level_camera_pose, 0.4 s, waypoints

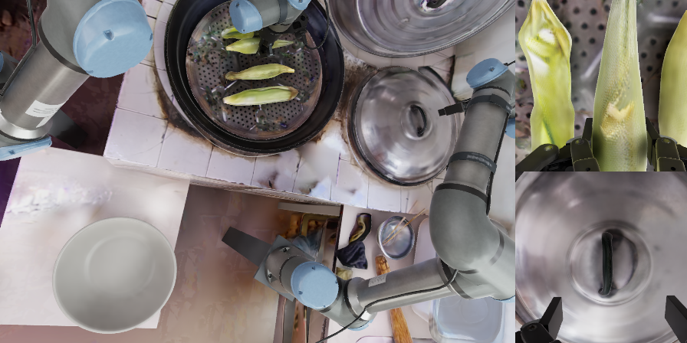R 926 803 268, 1 100 0, 95 0 30, 88. L 315 967 466, 0 100 0, 24 0 -97, 43. Camera 1030, 31 95 6, 95 -31 0
R732701317501600500595500530088 L579742367500600500524500403043

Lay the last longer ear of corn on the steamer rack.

L579750367500600500524500403002
